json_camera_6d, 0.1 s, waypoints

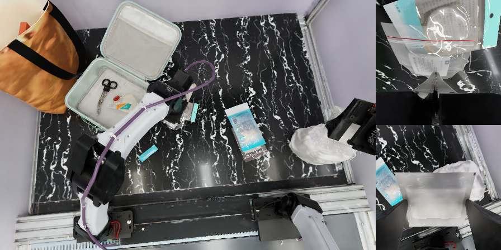R 401 9 506, 21 -45 87, 95 30 -7, 85. L -57 -20 770, 7 10 99, 89 44 -11, 0. Camera 768, 0 -23 -97
{"right": {"position": [0.401, 0.009, 0.506], "rotation": [0.231, -0.842, -0.488, 0.950, 0.303, -0.074], "gripper": 0.085}, "left": {"position": [-0.057, -0.020, 0.770], "rotation": [0.448, -0.892, 0.055, 0.891, 0.441, -0.109], "gripper": 0.000}}

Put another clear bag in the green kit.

{"right": {"position": [0.401, 0.009, 0.506], "rotation": [0.235, -0.842, -0.486, 0.949, 0.307, -0.074], "gripper": 0.079}, "left": {"position": [-0.052, -0.015, 0.773], "rotation": [0.445, -0.888, 0.111, 0.893, 0.431, -0.131], "gripper": 0.000}}
